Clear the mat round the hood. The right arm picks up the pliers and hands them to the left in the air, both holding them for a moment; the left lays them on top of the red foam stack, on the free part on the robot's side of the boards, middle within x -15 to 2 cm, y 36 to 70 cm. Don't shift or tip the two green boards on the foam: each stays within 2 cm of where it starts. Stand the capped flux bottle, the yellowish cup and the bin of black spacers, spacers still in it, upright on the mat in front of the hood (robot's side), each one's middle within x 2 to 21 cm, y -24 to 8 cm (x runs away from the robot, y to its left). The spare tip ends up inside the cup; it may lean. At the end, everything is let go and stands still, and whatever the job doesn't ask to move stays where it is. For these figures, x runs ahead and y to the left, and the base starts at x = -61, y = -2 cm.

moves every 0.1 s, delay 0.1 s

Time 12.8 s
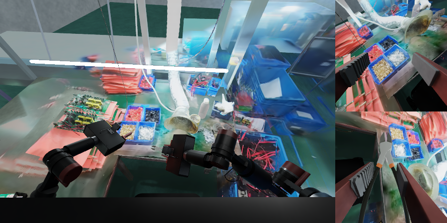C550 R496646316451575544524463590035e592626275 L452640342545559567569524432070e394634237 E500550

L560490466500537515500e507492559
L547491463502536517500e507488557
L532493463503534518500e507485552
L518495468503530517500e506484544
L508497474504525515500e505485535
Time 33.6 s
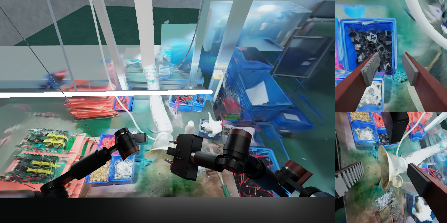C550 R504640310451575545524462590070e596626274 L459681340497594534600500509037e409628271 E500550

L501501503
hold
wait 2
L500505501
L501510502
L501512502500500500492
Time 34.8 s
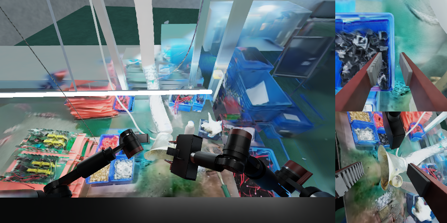C550 R504640310451575545524462590070e596626274 L460690344497594534600500509028e412628271 E500550

L500505501500500500472
L500501500500500500472e504502496
L500500500500500500482e504501496
L500500500500500500493
L500500500500500500493
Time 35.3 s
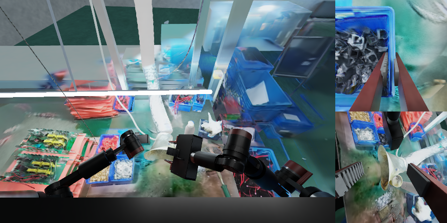C550 R504640310451575545524462590070e596626274 L460692344497594534600500509007e413628270 E500550

L500500500500500500493
L499495503495502501493
L498491505490503501493
L499489506488503501493
L499488506488503501493
L500487506489503501493
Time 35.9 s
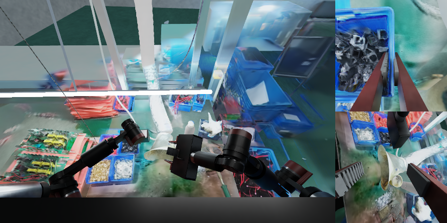C550 R504640310451575545524462590070e596626273 L460689345496598519600503505007e416623278 E500550

L499487507489503501493
L499487507488503501494
L499488505488503501494
L500490501492500502494
L502492496494497502494
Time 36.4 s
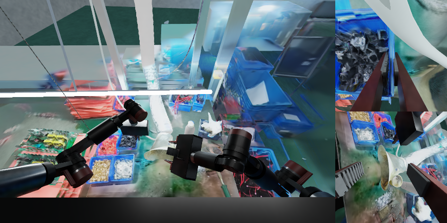C550 R504640310451575545524462590070e596626273 L459683348494600499600506499007e422612291 E500550

L503493492496495502494
L503494490499495502494
L502495488
L502495489500499500494
L501498493
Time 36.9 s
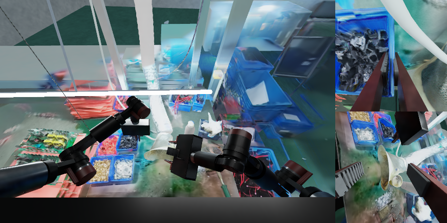C550 R504640310451575545524462590070e596626273 L460679343492600493600508505007e425611292 E500550

L500498494500499499494
L501496492
L501497493
L500496492501499500494
L501495490503499500494
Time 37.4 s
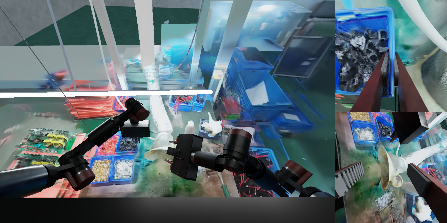C550 R504640310451575545524462590070e597626273 L461677340493600494600507506007e424614289 E500550

L501494492507501500494
L501492494512502500494
L501492495514502501494
L501494494514502501494
L501492496515502501494
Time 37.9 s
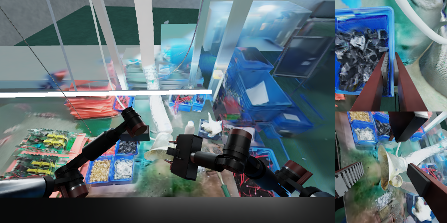C550 R504640310451575545524462590070e597626274 L462673336493599513600506505007e420621281 E500550

L502491496515503501494
L500496497508502501494
Le503503493
Le505502495
hold
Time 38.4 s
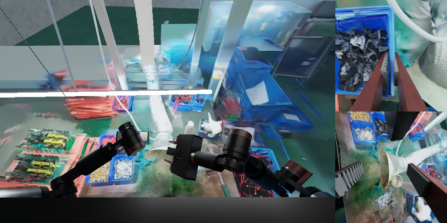C550 R504640310451575545524462590070e597626274 L462671335492595529600507504007e416626274 E500550

hold
hold
hold
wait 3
L501499498500501500494e500500500
L501496494499505500494e499500500
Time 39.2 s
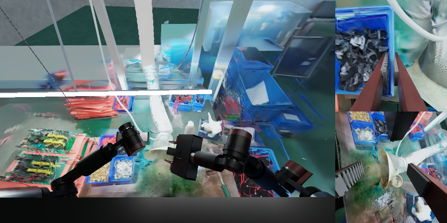C550 R504640310451575545524462590070e597626274 L462671334492596528600507503007e416626273 E500550

L501493489497511501494e497500500
L501491484496515501494e495500500
L500488479495519501494e493501499
L499486475494524501494e492501499
L499484471494528501494e491501499
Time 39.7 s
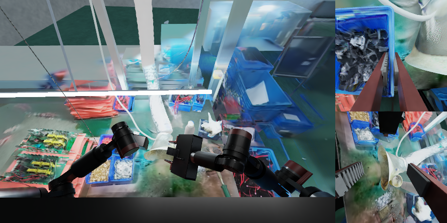C550 R504640310451575545524462590070e597626274 L462665325499597523595508470007e414627273 E500550

L497483468495530501494e490501499
L494482467496532501494e489501498
L492482466496533502494e490501498
L490482466496534501494e490501499
L488483468497534501494e489501498
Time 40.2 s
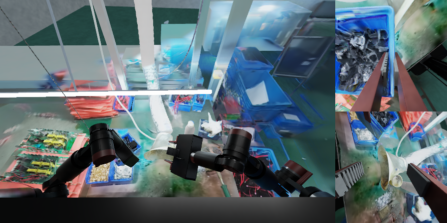C550 R504640310451575545524462590070e597626274 L460656310507599514564506423007e409627272 E500550

L487484470499532501494e490501498
L486486473499529501494e491501498
L487489477499525500494e492500498
L488491482500521500494e493500499
L491494487500515501494e496500499
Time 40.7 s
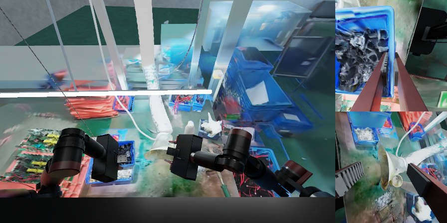C550 R504640310451575545524462590070e597626274 L453648295511599506514505401007e404627272 E500550

L495496492500509500494e498500500
L498498497500504500494e499500500
hold
hold
hold
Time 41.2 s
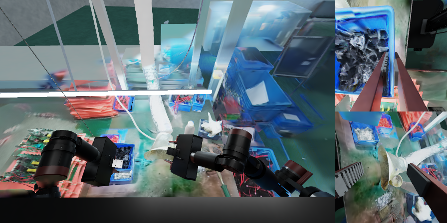C550 R504640310451575545524462590070e597626274 L451647292511599505502505400007e403628270 E500550

hold
L504503499499500499494e501501497
L514511497498501497494e502505489
L525521495497502494494e504510478
L533530493497503492494e506513468
L538537491497504491494e508514461
L538542490498505491494e509513456
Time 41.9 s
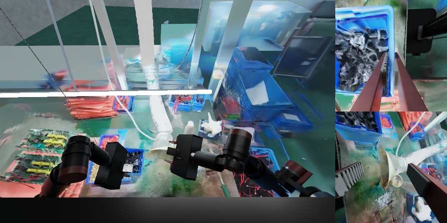C550 R504640310451575545524462590070e597626274 L465659289523597499495501400007e406632258 E500550

L535545490500505493494e509511453
L531546488502505494494e509508453
L525544485503506495494e507505455
L518538486503506497494e507502463
L512529488502505499494e506500472
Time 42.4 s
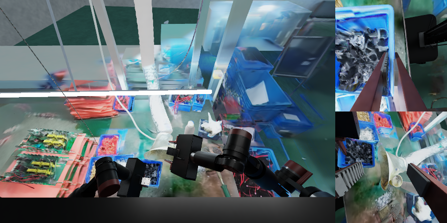C550 R504640310451575545524462590070e597626274 L479681284532595499485505401007e409636238 E500550

L507518492502503499494e504500483
L503506496e500500493
hold
hold
hold
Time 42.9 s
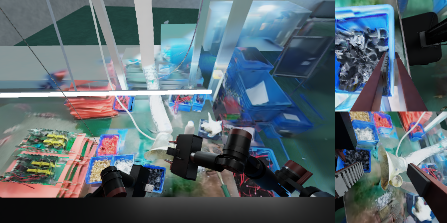C550 R504640310451575545524462590070e597626274 L481687281534594500482507402007e411636231 E500550

hold
L500504500
L500509500
L500510500
L500509500e508499491
L500505500e511499490
L500502499499500500524
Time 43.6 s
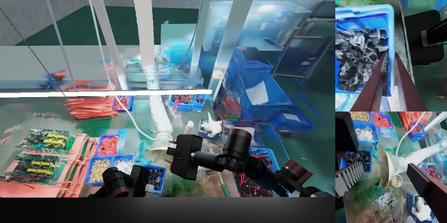C550 R504640310451575545524462590070e597626274 L481691281533594500481507402007e411636229 E500550

L500500500500500500524
L500499500500500500517
hold
hold
hold
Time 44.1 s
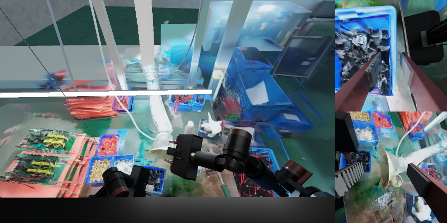C550 R504640310451575545524462590070e597626274 L481692281534594500482507402030e413636228 E500550

hold
L500495500
L500490500
L501487500
L500487500e511499496
L500488501e513498494
L500488500
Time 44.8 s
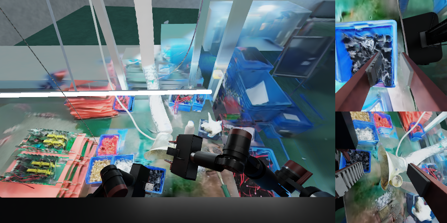C550 R504640310451575545524462590070e597626274 L482685282534594500481507402030e415636228 E500550

L500493500
hold
hold
hold
L491495503499498500500e495501504
L468483510496494501500e483502514
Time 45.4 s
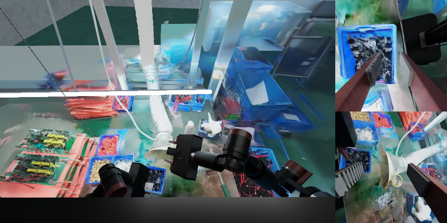C550 R504640310451575545524462590070e597626274 L481683282534594500482507402030e416636229 E500550

L445468516495491502500e470502527
L435458518496491502500e463500533
L439458514498493502500e465497531
L461472508500497501500e477497520
L484489503e490498508
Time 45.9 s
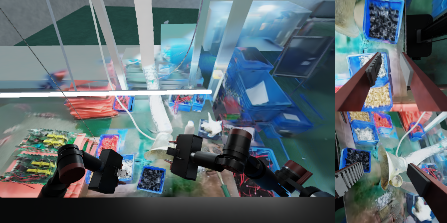C550 R504640310451575545524462590070e597626273 L452664289531595499496501400030e402636241 E500550

L497498500
hold
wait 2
R502502505499504502500e503502496
R509509517498513508500e515507485
R521517530498522515500e531512471
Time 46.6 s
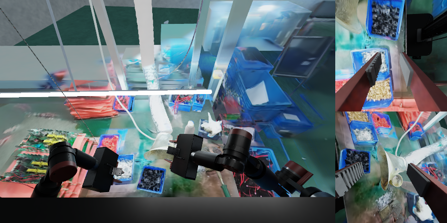C550 R505640312451574546530464588070e599627271 L451664289531595499496501400030e400636242 E500550

R533522535498527518500e540512462
R540523532499525516500e540508460
R537520523500519513500e533504464
R525513512500512508500e522501476
R511506503500504503500e509500491
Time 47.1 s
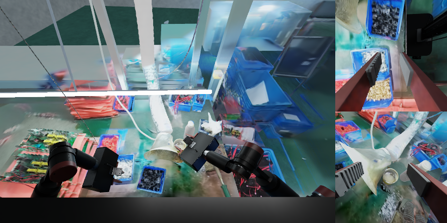C550 R521650327454561565571481568070e615631255 L451664289531595499496501400030e400636242 E500550

R502501500
hold
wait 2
R502502504500502501500e500500499
R507509516501507504500e502500497
R515517529501512507500e506500494
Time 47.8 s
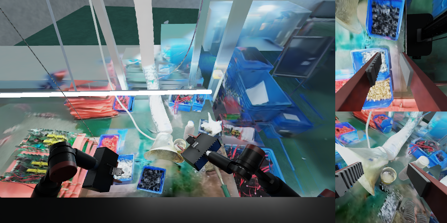C550 R523651330455559567575484564070e618631252 L451664289531595499496501400030e400636242 E500550

R522524535502514509500e508499492
R526528536503514510500e510499491
R528531531502512509500e510498491
R527529524502509508500e510498492
R521522516502505506500e508498493
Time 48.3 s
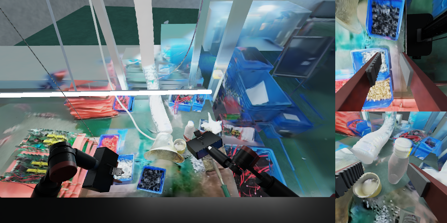C550 R536665347463549579590497543070e622631248 L451664289531595499496501400030e400636242 E500550

R513515508501503503500e505499495
R505506502e502499498
hold
hold
hold
